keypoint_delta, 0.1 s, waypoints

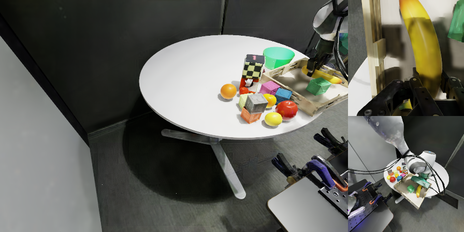R 638 490 719, 3 100 -1, -91 2 -42, 33. Camera 529, -6 71 70, 100 8 0

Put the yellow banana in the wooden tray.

R501510506464502487524500515
